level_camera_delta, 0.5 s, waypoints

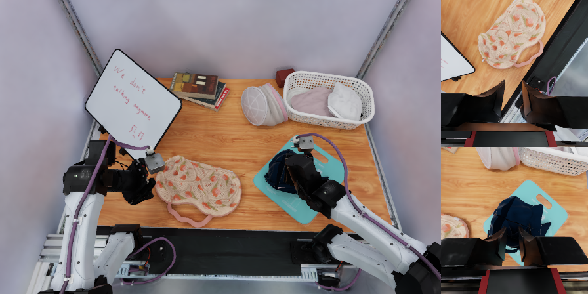R 233 830 413, 3 57 82, 100 -4 -1, 27. L -221 764 313, 56 77 31, 49 -1 -87, 37. Camera 955, -1 86 51, 100 1 0

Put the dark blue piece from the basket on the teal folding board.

R499528485489500502473 L500500500500500500501
